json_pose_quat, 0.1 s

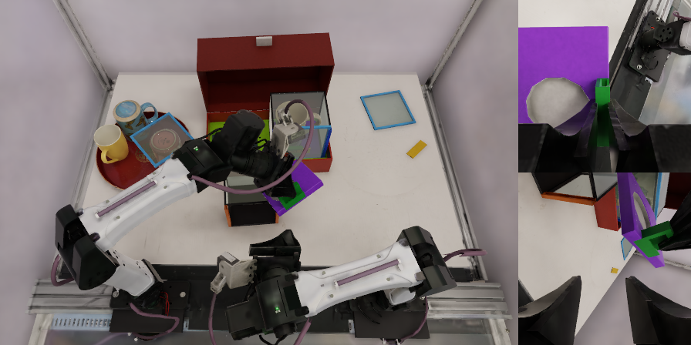R 70 -32 231, 85 14 -50, 52 -9 85, 46. L 185 -49 263, 8 -82 -57, -80 -39 46, 12. Camera -174 9 981, 49 2 -87, 1 -100 -1
{"right": {"position": [0.070, -0.032, 0.231], "rotation": [0.287, 0.616, 0.610, 0.407], "gripper": 0.046}, "left": {"position": [0.185, -0.049, 0.263], "rotation": [0.399, 0.800, -0.380, 0.236], "gripper": 0.012}}

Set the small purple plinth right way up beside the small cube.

{"right": {"position": [0.087, -0.105, 0.220], "rotation": [0.229, 0.755, 0.440, 0.428]}, "left": {"position": [0.186, -0.050, 0.265], "rotation": [0.400, 0.799, -0.380, 0.239], "gripper": 0.000}}
